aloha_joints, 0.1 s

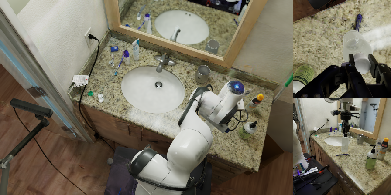R joints -22 -28 -11 -147 -5 120 3, 326 -215 209, 1 1 -100, 55 84 1, 29. Camera -188 40 1371, 44 8 -89, 18 -98 0
[-0.382, -0.483, -0.197, -2.570, -0.082, 2.102, 0.049, 0.32]

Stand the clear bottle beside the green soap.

[-0.445, -0.405, -0.272, -2.498, -0.113, 2.114, 0.014, 0.00]
